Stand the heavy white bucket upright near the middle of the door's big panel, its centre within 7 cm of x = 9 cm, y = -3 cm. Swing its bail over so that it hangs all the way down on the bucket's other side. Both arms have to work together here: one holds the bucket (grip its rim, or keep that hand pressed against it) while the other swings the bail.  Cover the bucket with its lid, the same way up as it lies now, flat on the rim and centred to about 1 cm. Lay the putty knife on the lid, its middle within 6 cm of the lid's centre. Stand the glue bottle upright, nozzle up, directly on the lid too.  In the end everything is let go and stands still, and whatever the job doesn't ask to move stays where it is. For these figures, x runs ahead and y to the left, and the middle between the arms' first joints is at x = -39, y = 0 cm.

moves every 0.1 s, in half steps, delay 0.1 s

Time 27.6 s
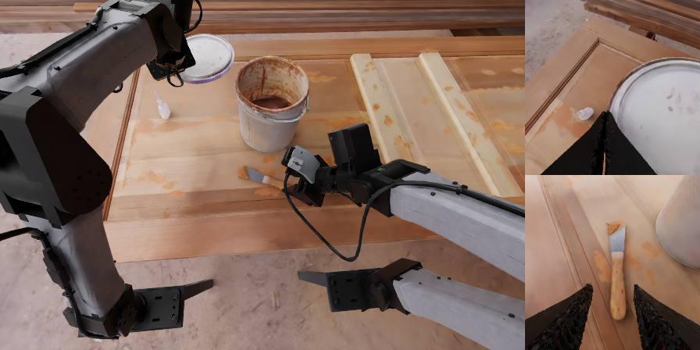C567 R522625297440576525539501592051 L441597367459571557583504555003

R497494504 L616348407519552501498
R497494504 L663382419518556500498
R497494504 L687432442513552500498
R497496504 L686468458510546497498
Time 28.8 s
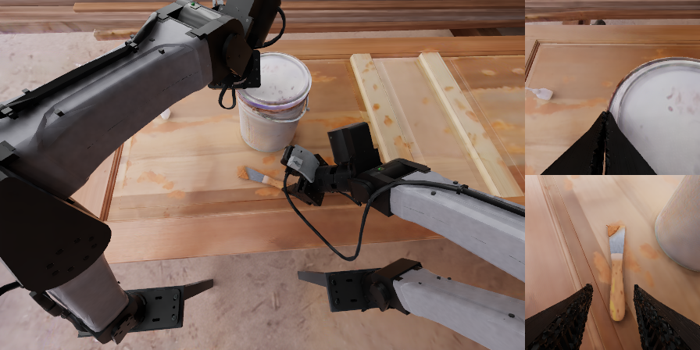C567 R522625297439576525538500592051 L487588349488572569599506512003

L511482503507500492498
L508482503507500492498
L508482503508500494498
L508482503508500494498
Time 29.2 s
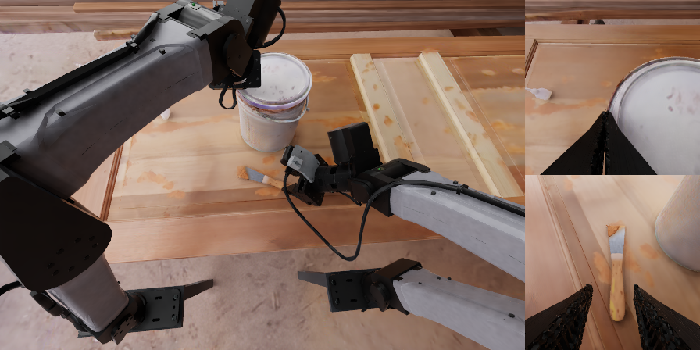C567 R522625297439576525538500592051 L487589349489572569599505511003

L508482503508500494498
L504482500506500495498
L502480499506498495498
L499480498504498495498
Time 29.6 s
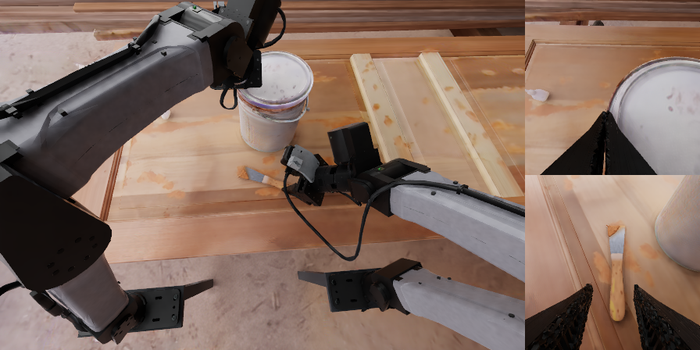C567 R522625297439576525538500592051 L488589350490571569599503511003

L499482498
L498482496
L498482496
R494498514512502505500 L490488498
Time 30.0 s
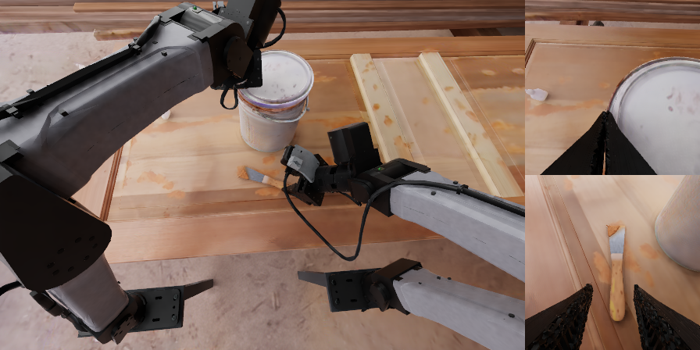C567 R522625297439576525538500592051 L488589350490571570599502512003

R488496529521502509500 L482492500501498502498
R489512526521502509500 L484502499
R495536512515502508500 L485510501497498504498
R501562493503502501500 L485510501
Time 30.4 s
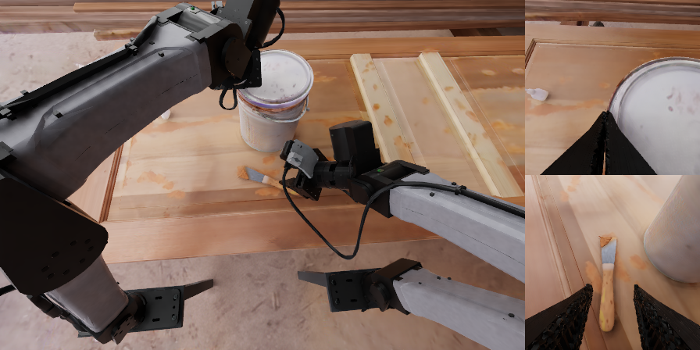C567 R520623301436570532538492592051 L487589350490571570599502512003

R503570485495502498500 L488502502
R497564490489500497500 L489502501
R494558492486500496500 L491502500
R494550492486500496500 L491502500499498503520
